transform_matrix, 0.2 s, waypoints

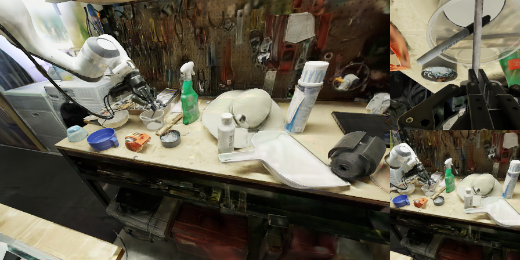R 587 -222 101, -20 -59 -78, 95 -33 0, 8. Camera 66 -585 378, 78 27 -56, 28 -96 -8
matrix: 0.257 0.945 -0.202 0.587 0.738 -0.327 -0.591 -0.222 -0.624 0.003 -0.781 0.101; gripper: 0.008

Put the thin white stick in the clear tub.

matrix: 0.258 0.942 -0.216 0.595 0.720 -0.337 -0.606 -0.225 -0.644 0.001 -0.765 0.091; gripper: 0.000
